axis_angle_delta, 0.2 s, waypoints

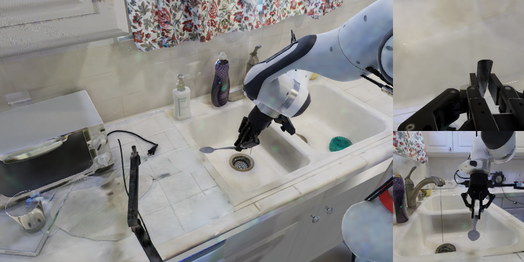R 464 249 263, -3 44 -90, -100 -7 0, 20. Camera -280 407 957, 77 -1 -64, -1 -100 0

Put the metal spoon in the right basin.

position: 0.5 -4.3 0.4; rotation: -0.46 0.07 -0.88 2.2; gripper: 0.0
